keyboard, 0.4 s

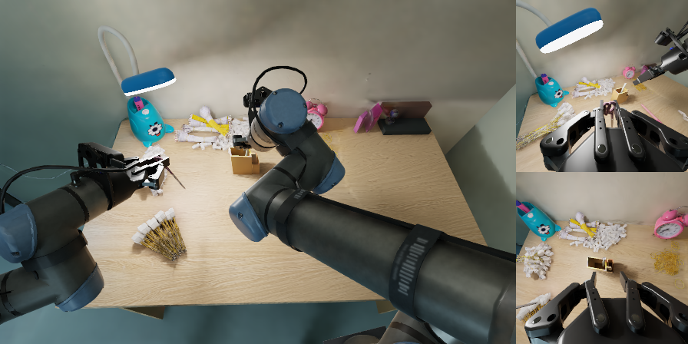R -3 589 469, -17 88 45, 98 10 18, 50. L -228 528 372, 42 46 78, 90 -11 -43, 22. Camera 775, 1 84 54, 100 -1 0

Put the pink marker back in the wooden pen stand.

R> d42 f78 s14 k20 e2 l7 L> x22
